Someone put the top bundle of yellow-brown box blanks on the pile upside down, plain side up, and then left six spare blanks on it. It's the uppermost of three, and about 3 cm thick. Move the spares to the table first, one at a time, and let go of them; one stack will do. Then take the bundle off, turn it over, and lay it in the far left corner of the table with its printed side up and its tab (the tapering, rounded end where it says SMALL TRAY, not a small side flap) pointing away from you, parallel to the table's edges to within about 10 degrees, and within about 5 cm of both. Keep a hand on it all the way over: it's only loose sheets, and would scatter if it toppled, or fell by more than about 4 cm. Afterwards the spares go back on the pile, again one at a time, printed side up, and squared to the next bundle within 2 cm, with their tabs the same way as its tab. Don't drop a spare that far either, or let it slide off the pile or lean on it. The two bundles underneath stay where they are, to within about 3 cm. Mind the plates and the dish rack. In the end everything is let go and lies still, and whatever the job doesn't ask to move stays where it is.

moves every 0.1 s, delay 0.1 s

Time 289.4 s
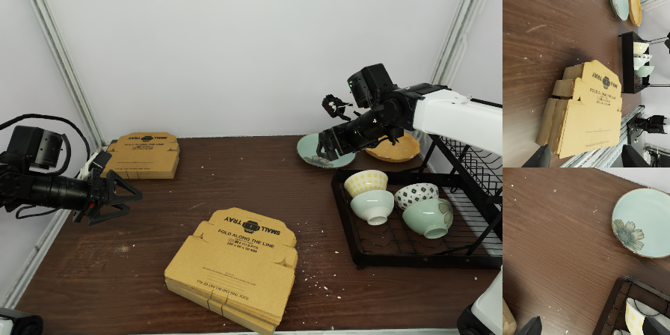C541 R544615399472578556590501544080 L433617357573560532566425492060

hold
hold
hold
hold
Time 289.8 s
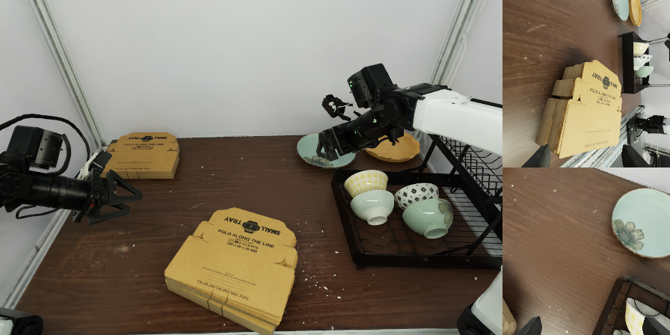C541 R544615399472578556590501544080 L433617357573560532566425492060

hold
hold
hold
hold
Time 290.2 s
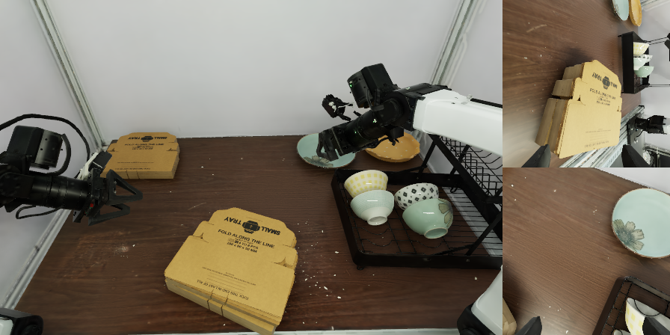C541 R544615399472578556590501544080 L433617357573560532566425492060

hold
hold
hold
hold
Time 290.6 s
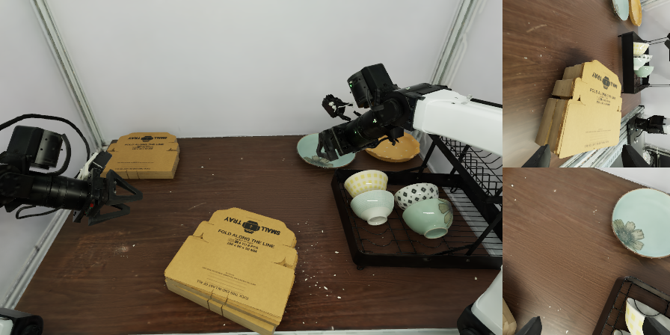C541 R544615399472578556590501544080 L433617357573560532566425492060

done
